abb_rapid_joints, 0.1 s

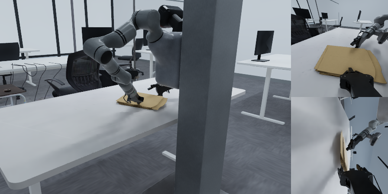R joints -18 108 -113 -82 -69 -56 -27, 228 -45 54, 39 86 -32, 10 30 95, 64. L joints -2 -75 157 108 163 2 -192, 206 83 28, 37 -68 -63, -88 -47 -1, 0. Camera -754 928 445, 70 -65 -29, -68 -73 0
T_ROB_R: MoveAbsJ [-18.0,107.7,-113.5,-81.6,-68.9,-55.7,-27.5], vmax, fine, tool0;
T_ROB_R: g_MoveTo 63.8;
T_ROB_L: MoveAbsJ [-2.1,-74.7,156.6,108.2,163.4,2.5,-191.8], vmax, fine, tool0;
T_ROB_L: g_MoveTo 0.0;

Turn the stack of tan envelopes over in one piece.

T_ROB_R: MoveAbsJ [-17.7,109.4,-112.1,-78.1,-67.8,-60.2,-38.7], vmax, fine, tool0;
T_ROB_R: g_MoveTo 63.9;
T_ROB_L: MoveAbsJ [-2.2,-74.8,156.6,108.2,163.2,3.6,-191.9], vmax, fine, tool0;
